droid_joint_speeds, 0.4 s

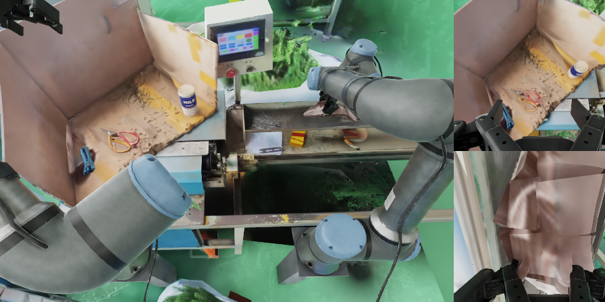R joints -92 -108 -105 -57 101 87, 554 -430 13, 0 19 -98, -100 0 0, 50. L joints -46 -66 -78 -105 69 40, 390 396 511, 48 -3 -87, -1 -100 2, 87. Camera -175 -26 860, 53 0 -85, -2 -100 -2

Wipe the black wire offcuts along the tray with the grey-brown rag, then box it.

[0.06, 0.00, -0.04, 0.04, -0.37, 0.06, 0.88, 0.00, 0.00, 0.00, 0.00, 0.00, 0.00, 0.00]
